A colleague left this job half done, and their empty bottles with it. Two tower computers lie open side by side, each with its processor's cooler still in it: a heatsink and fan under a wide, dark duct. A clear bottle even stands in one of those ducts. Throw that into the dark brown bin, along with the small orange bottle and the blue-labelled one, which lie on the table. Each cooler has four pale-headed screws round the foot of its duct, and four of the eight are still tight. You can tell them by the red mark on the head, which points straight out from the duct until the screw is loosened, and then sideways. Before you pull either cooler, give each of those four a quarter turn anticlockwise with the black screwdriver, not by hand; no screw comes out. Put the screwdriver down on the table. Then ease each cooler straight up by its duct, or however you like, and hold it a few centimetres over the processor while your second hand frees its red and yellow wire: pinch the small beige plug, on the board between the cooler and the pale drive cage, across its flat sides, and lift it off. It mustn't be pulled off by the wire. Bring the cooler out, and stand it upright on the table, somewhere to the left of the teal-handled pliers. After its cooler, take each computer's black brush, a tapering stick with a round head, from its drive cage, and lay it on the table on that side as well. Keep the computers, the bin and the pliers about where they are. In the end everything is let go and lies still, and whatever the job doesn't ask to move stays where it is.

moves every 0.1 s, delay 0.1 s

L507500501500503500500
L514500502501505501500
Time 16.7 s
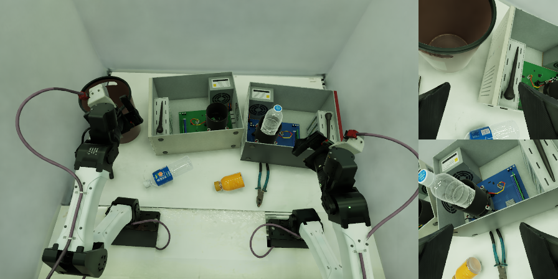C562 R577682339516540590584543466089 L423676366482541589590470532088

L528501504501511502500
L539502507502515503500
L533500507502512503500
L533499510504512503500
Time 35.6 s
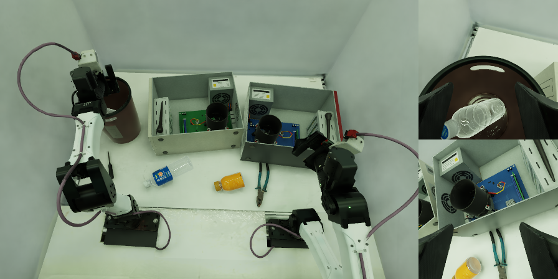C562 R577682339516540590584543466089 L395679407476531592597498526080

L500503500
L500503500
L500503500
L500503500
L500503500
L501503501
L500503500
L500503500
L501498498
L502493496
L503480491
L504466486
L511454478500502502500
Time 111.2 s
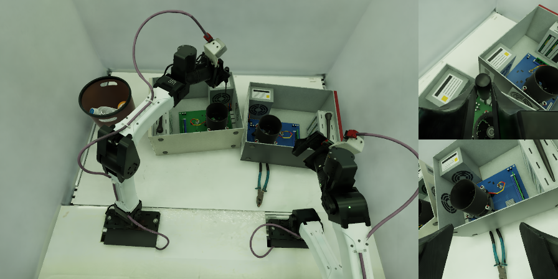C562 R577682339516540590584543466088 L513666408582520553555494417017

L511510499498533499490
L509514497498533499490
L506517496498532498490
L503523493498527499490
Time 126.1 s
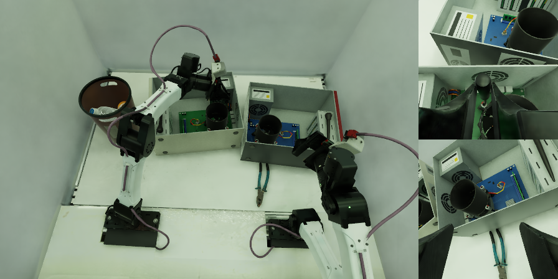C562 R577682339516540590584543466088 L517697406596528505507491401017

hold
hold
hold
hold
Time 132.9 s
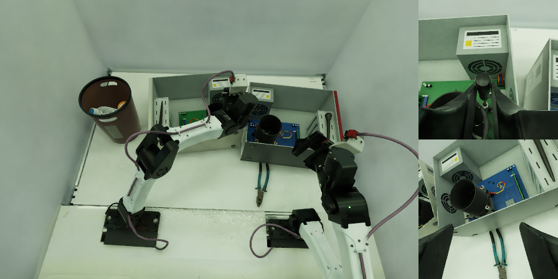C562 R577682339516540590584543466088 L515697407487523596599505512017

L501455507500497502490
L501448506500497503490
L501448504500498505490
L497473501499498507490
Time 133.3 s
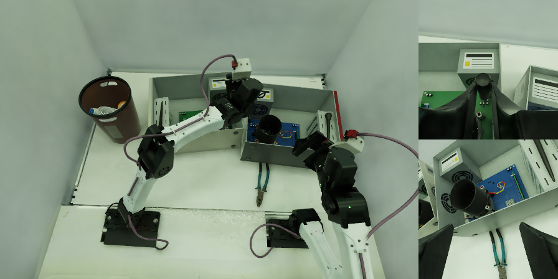C562 R577682339516540590584543466088 L517679409488520597599499513017

L495497500497498509490
L495515500496498511490
L496516501496498510490
L497512501497498508490
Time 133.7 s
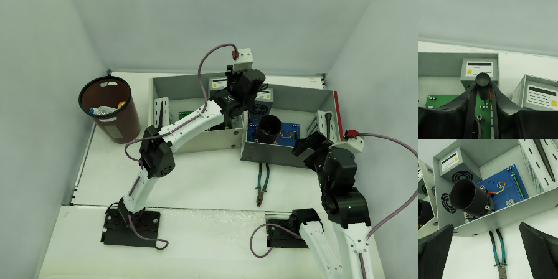C562 R577682339516540590584543466088 L517672409487519597599499514017

L498510502498498507490
L498506502499499505490
L499501501500499503490
L498496500
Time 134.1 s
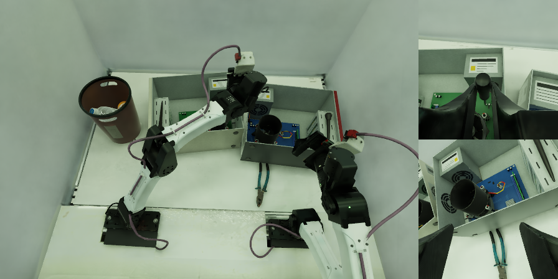C562 R577682339516540590584543466088 L517676410485521597599506514017

L499495500
L500496500
L501498500
hold
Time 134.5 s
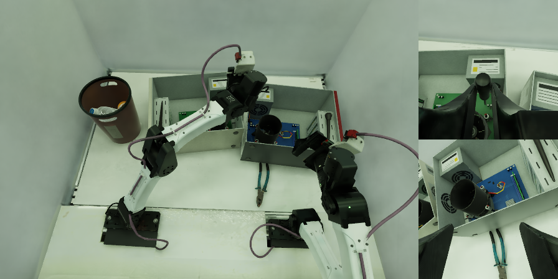C562 R577682339516540590584543466088 L516675410484520597599507515017

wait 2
L501501501499503500490
L502502502498505499490
L504504503496511499490
L506505502494517499490
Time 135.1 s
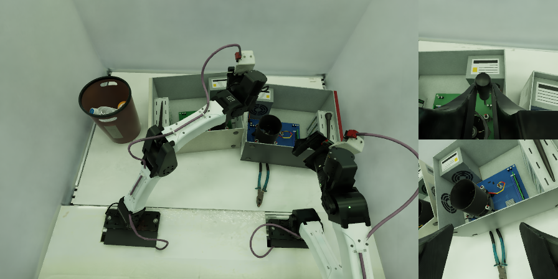C562 R577682339516540590584543466088 L516675410485521597599507514017

L505507503493523499490
L502500503493526497490
L501491500496528493490
L503486497499530491490
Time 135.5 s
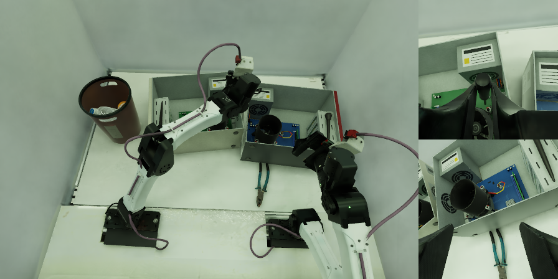C562 R577682339516540590584543466088 L517685411500532595599512496017

L505491494500530490490
L508496493502531490490
L510498493503526490490
L509497493504522491490
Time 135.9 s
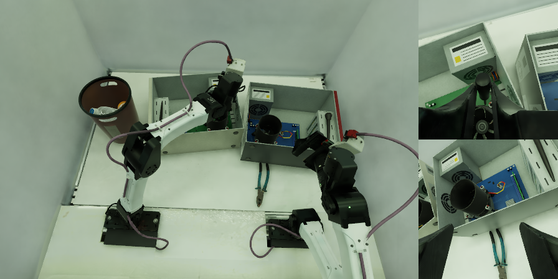C562 R577682339516540590584543466088 L515691410522538590596508473017

L510489494505517491490
L508485494506512492490
L505481495506508492490
L502480496506506492490
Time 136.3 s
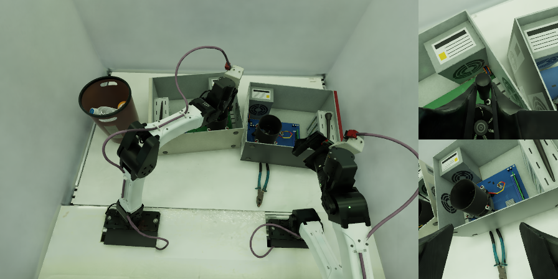C562 R577682339516540590584543466088 L516697409534539586592506461017

L501481497506505492490
L500480497506504493490
L499481498505504493490
L498483497505503494490
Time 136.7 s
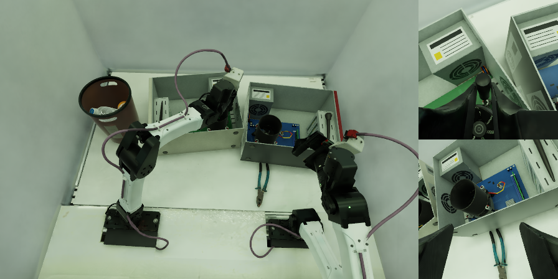C562 R577682339516540590584543466088 L517698409536538585591505459017

L498483497504503494490
L499482497504503494490
L499482497504503495490
L499482497504503495490
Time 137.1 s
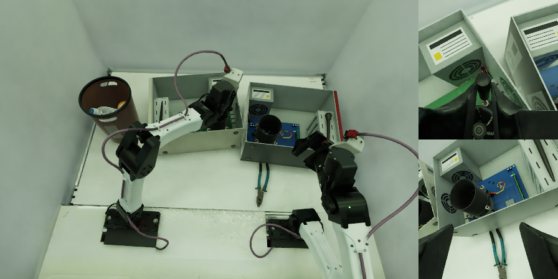C562 R577682339516540590584543466088 L517699409536537586591504459017

L498482497504503495490
L499481497504503495490
L499482497503503495490
L500484499503502496490
L501491500502501497490
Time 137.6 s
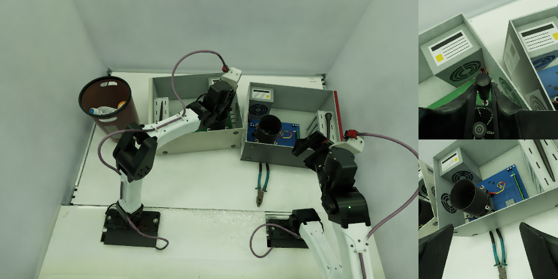C562 R577682339516540590584543466088 L516695408539534586591503458017

hold
L500505500
L500506500
L500505500
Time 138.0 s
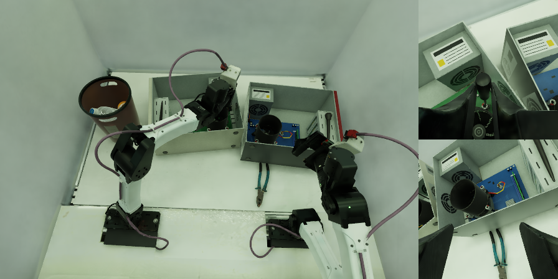C562 R577682339516540590584543466088 L516693408540531586590501457017

L500504500
L500504500
L500504500
L500504500
L500504500
L500504500
L499506500
L498509500
L498510500
L498508501
L500505502
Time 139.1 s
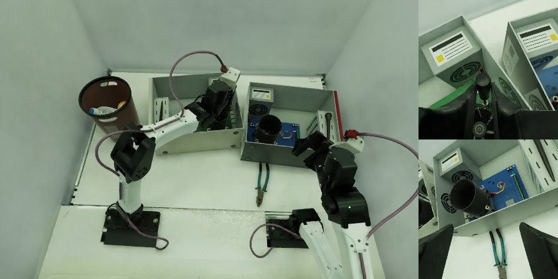C562 R577682339516540590584543466088 L516696407540533586590502457017

L500502503
L501501502
L501500502
L500501502
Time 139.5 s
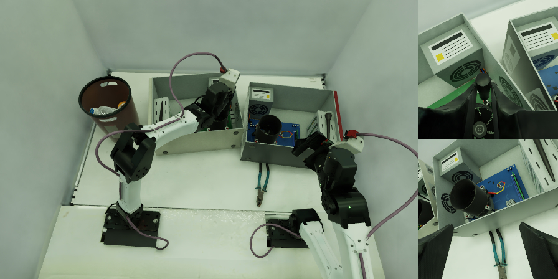C562 R577682339516540590584543466088 L515697408540533586590502457017

L501501502
L501501502
L500500502
L500501502
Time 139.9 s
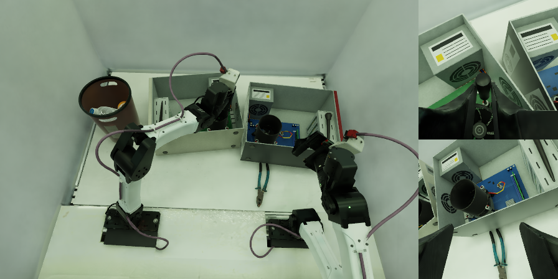C562 R577682339516540590584543466088 L516696408540532586590501457017

L500502501
L501502501
L501503500
L501503500
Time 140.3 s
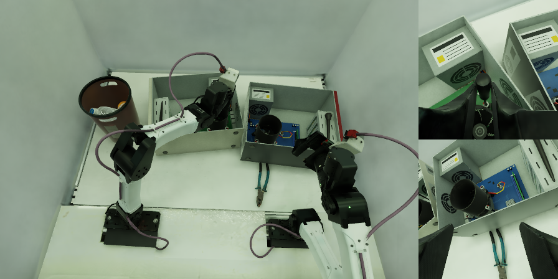C562 R577682339516540590584543466088 L515696408540531586591501458017

L501503500
L501505500
L501508500
L501509500
L501511500
L501510500
L501508500
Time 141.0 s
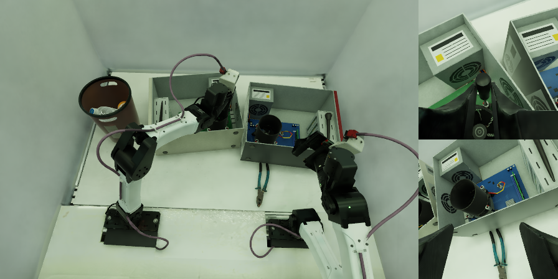C562 R577682339516540590584543466088 L515698408540532586591501458017

L500509499499500501490
L500510498498500502490
L500509498
L500508499
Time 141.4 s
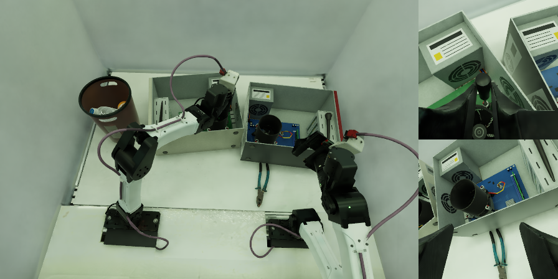C562 R577682339516540590584543466088 L516699408540532586591501457017

L500508498
L500508498
L500508498
L500508499
L500508498
L500507498
L500506498
L500506498
L500506498
L500506498
L500506498
L499506499
L499506499
L499506499
L499506499
L499506499
L499505499
L499505499
L499505499
L499505499
L498506499500496501490
L497507499501492501490
L496507500502485502490
L494507502502479502490
L493507503502475502490
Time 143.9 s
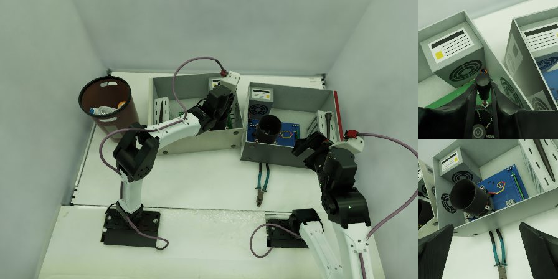C562 R577682339516540590584543466088 L516699408534531589593503463017

L492506503502474501490
L491507502502473500490
L491507501502473500490
L491506500502473500490
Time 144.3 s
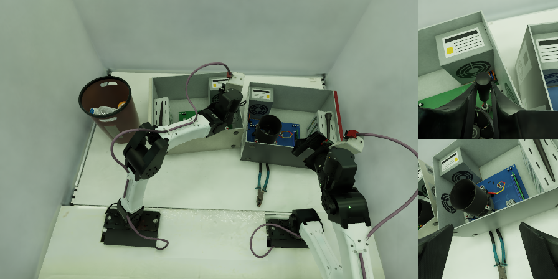C562 R577682339516540590584543466088 L516699409513528595598507484017

L491507499501474500490
L491507499501477500490
L491507499501480499490
L492507498500486499490
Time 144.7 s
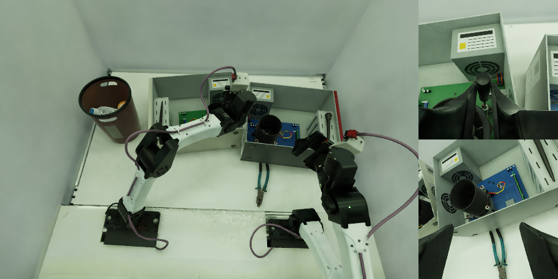C562 R577682339516540590584543466088 L516699409491526596599509507017

L493507498500491499490
L494507498500495499490
L496506499499497499490
L496499500500497499490
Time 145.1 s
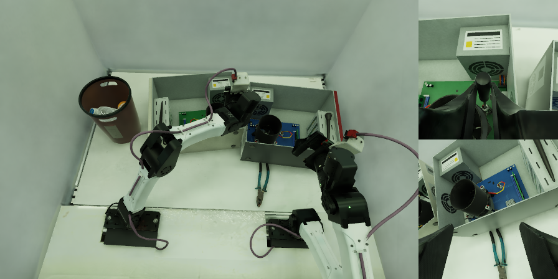C562 R577682339516540590584543466088 L515699409484525596599508515017

L497492500501497498490
L498484500
L499476500
L500459502
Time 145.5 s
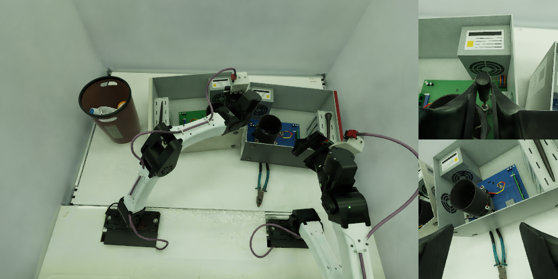C562 R577682339516540590584543466088 L515699409482525595598507517017

L501441504
L501423502506500498490
L503410500511500496490
L501426498511500496490
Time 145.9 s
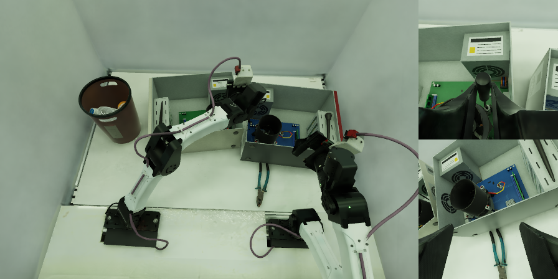C562 R577682339516540590584543466088 L516691410481528594598512516017

L500444498510500496490
L499462498508499496490
L498467499508498495490
L498467500508498493490
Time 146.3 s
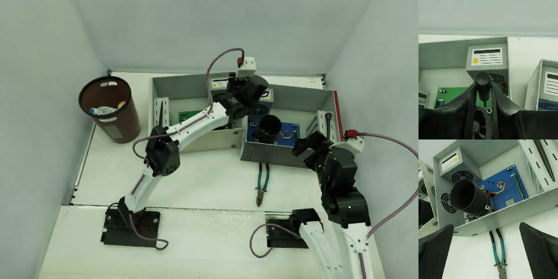C562 R577682339516540590584543466088 L516683409482525595598514515017

L499466500509498493490
L499467500508498492490
L500468500508499492490
L500470500507499492490
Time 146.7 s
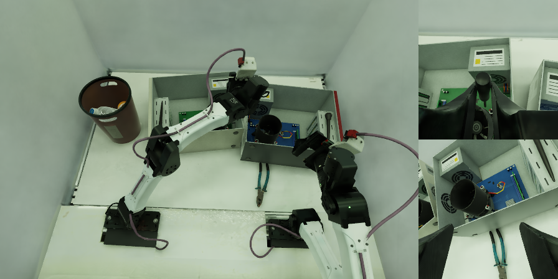C562 R577682339516540590584543466088 L516682409481524595598515516017

L500473501506499492490
L499476500505500493490
L498481499503500495490
L498489499502500497490
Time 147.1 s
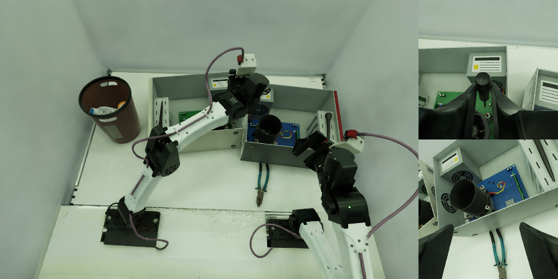C562 R577682339516540590584543466088 L516677410481520596598509517017

hold
L501507501
L502511501498501502490
L502511501498501502490
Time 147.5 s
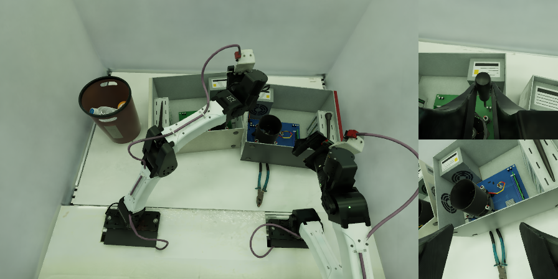C562 R577682339516540590584543466088 L516672409482518597598505518017

L502511501498501502490
L502510501498501502490
L502510501498501502490
L502510501498501502490
L502510501
L501510501
L502509501
L502506501
L501503501
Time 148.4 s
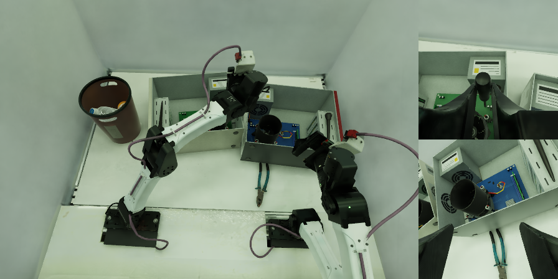C562 R577682339516540590584543466088 L516674409482519597598506517017

L501503501
L501503500
L501503500
L500502500
L500503501
L500502501
L500502500
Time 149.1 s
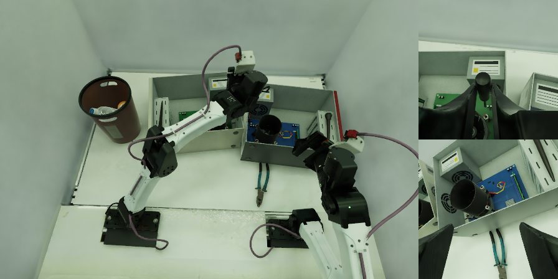C562 R577682339516540590584543466088 L516674409482519597598506517017

hold
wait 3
L500498498500502500490
L501497496500505500490
L502495491500512500490
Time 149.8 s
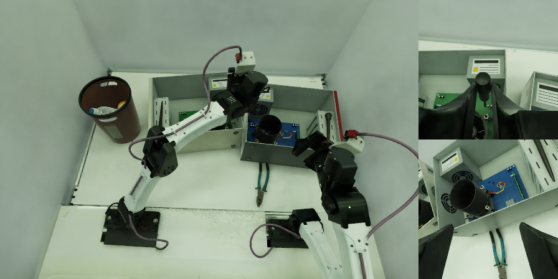C562 R577682339516540590584543466088 L516676409483520596598508516017

L503487486501519499490
L502468481504524495490
L504449479506527490490
L505444478507529489490
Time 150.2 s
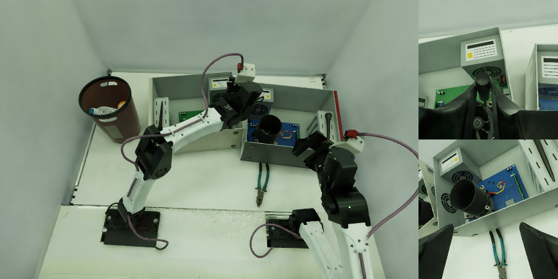C562 R577682339516540590584543466088 L517685405497527596599515498017

L506451478506530492490
L506461479505530494490
L507467481505530495490
L508470481505531494490
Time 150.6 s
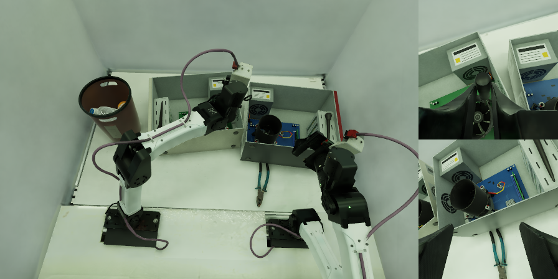C562 R577682339516540590584543466088 L519677398525527593595511472017

L508469479505531494490
L508468479505532493490
L508468478505532492490
L507471478506532492490
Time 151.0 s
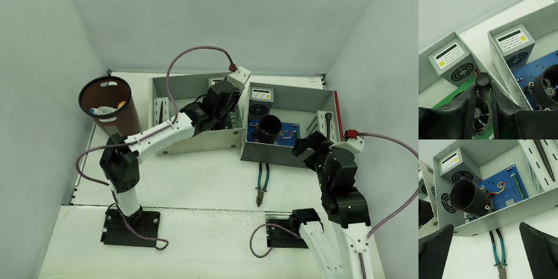C562 R577682339516540590584543466088 L520677393549530582584509447017

L507474477506532492490
L508476475506533493490
L508475475506533493490
L507474474506534492490
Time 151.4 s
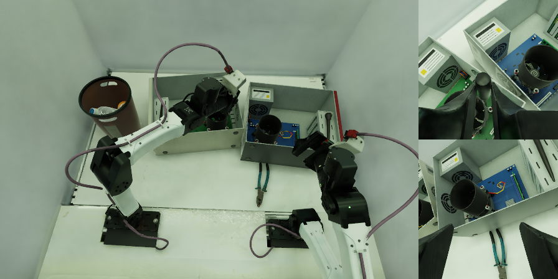C562 R577682339516540590584543466088 L521679388570531565567506426017

L506474473506534492490
L505476471506534493490
L505477470506534493490
L504481470506533494490
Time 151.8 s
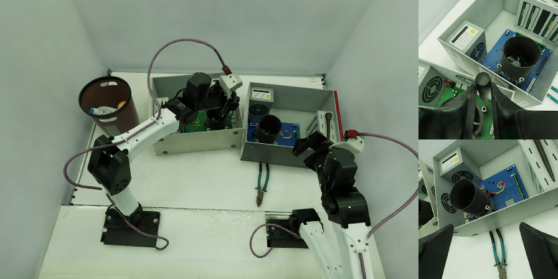C562 R577682339516540590584543466088 L522679384586529542543503410017

L503484471505532495490
L502490477504526495490
L502494483504520496490
L502500492504513496490
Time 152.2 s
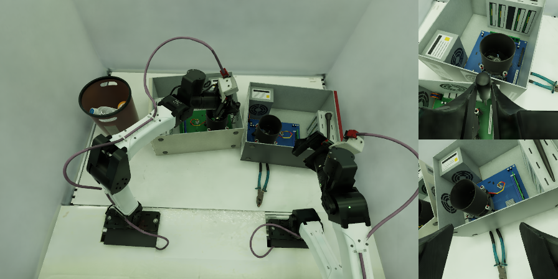C562 R577682339516540590584543466088 L522678377594526520520503402017

L501506499503509497490
L498513505503506497490
L496519510503504497490
L495522512503503497490
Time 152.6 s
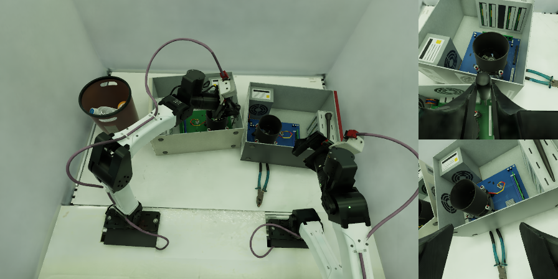C562 R577682339516540590584543466088 L522681377596526513513503401017

L497517513504503496490
L498510511504503496490
L499505509505503496490
L499503507505503496490
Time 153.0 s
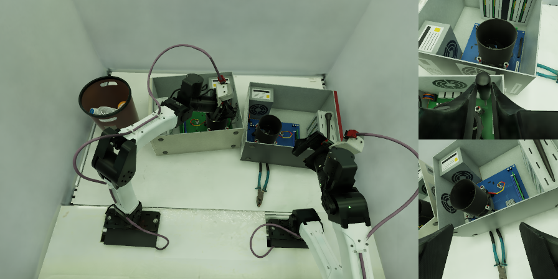C562 R577682339516540590584543466088 L521690380596527513513502401017

L499503505504503496490
L499504505504503496490
L498504504503503497490
L498504504503503497490
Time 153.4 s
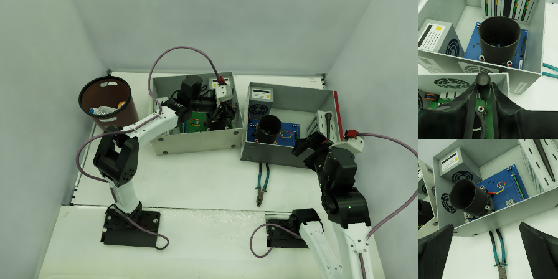C562 R577682339516540590584543466088 L521692382596526512512503401017

L498503504503503497490
L499502503503502497490
L499501502503502497490
L499498501503502497490
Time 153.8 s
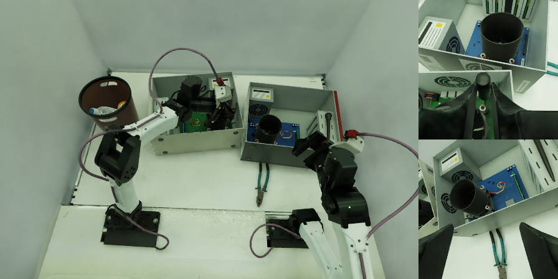C562 R577682339516540590584543466088 L520694383596526512512503401017

L500496501503502497490
L500496501503502497490
L499496501503502497490
L499497501502502497490
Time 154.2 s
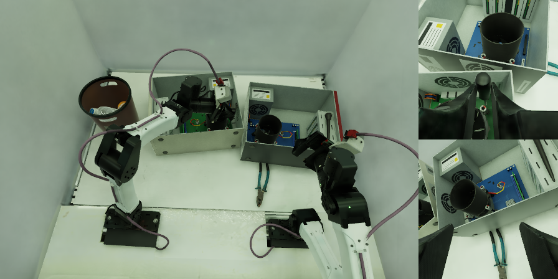C562 R577682339516540590584543466088 L520694383596525512512504401017

L499498501
hold
hold
hold
